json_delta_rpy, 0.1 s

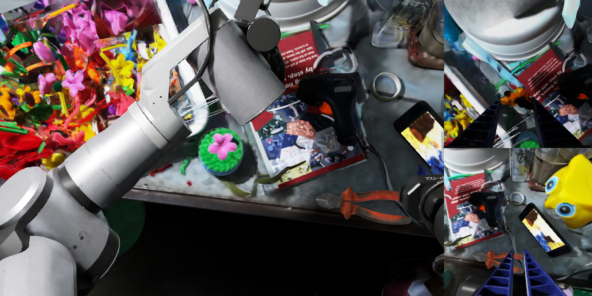R 346 -173 166, 56 12 -82, 20 -98 0, 17. L 499 115 139, 44 -5 -90, -22 -97 -6, 47. Camera 178 100 1062, 17 3 -98, 15 -99 0

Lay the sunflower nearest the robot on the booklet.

{"left": {"position": {"x": 1.8, "y": -6.2, "z": -21.0}, "rotation": {"roll": -0.2, "pitch": -0.3, "yaw": -0.2}, "grip": 0.43}}
